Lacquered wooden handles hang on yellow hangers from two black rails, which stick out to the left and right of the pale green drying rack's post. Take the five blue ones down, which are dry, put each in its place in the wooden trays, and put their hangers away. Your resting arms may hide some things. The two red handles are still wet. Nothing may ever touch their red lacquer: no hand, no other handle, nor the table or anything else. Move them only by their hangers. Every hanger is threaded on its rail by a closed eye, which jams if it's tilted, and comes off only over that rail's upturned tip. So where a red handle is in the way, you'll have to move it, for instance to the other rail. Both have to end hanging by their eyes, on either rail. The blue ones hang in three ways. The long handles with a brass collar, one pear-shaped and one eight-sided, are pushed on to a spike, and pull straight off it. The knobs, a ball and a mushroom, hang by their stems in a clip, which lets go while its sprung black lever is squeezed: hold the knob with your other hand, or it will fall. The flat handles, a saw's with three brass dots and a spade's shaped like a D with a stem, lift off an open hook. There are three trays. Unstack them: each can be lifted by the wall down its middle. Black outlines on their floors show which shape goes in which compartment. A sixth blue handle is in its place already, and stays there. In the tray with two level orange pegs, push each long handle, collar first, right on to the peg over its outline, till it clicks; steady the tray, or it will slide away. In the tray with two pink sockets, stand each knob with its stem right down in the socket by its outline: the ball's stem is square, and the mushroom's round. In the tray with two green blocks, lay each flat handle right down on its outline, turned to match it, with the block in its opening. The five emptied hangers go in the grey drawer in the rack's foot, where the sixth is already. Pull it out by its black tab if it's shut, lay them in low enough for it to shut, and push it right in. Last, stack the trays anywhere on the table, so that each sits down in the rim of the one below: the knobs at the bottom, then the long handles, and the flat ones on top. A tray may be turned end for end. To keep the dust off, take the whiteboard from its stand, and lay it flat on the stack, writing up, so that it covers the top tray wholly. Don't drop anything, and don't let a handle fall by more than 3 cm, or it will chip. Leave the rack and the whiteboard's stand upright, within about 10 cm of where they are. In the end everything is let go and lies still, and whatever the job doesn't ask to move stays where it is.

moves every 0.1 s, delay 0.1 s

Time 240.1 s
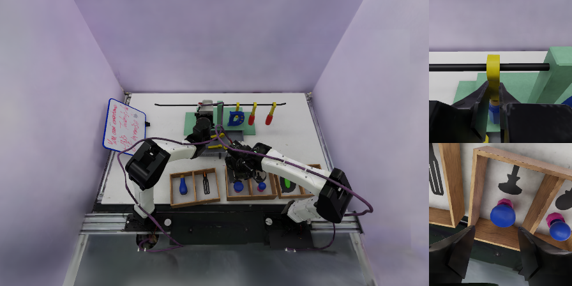C559 R523712331480595523596514526059 L485689412500500600600502500012

R481482527526485518500 L448499497
R480480528526485519500 L451499497500499500500
R479479528526485520500 L454500496
R479478528525485521500 L455500495
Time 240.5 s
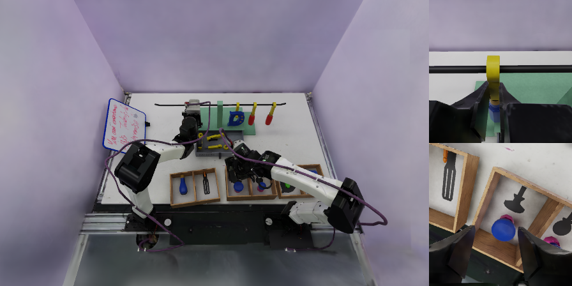C559 R521711335464586536588519543059 L471688412500501600600502500012

R477475527525485521500 L454500495
R476473526526484522500 L453500495
R475471526526484522500 L455500495
R476470525527483522500 L456500495501501500500
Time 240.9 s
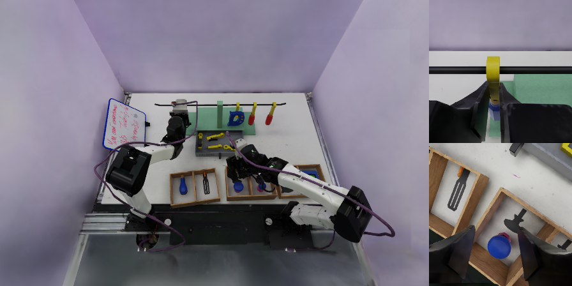C559 R518711340448573544579522557059 L457688413499501600600502501012

R476468525527483523500 L457500495
R475466524528483523500 L457500494
R476463523529482524496 L462500494501501503500
R475461522529482524500 L467500494500501505500
